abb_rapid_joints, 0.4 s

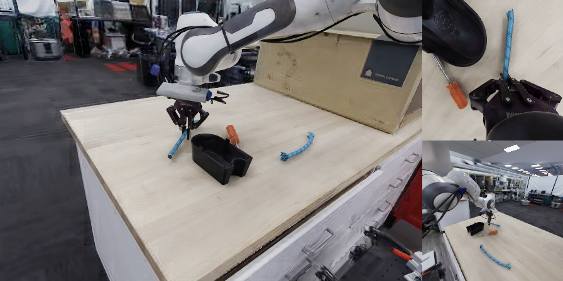R joints -6 49 25 -79 -20 122 72, 711 168 21, -2 2 -100, 77 64 0, 13. Camera 103 558 390, 69 -56 -47, -59 -80 9
MoveAbsJ [-5.8,48.6,25.5,-79.2,-20.5,121.7,72.1], vmax, fine, tool0;
g_MoveTo 12.6;

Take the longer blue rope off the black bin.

MoveAbsJ [-4.6,48.8,24.3,-79.1,-21.3,122.4,72.3], vmax, fine, tool0;
g_MoveTo 0.3;
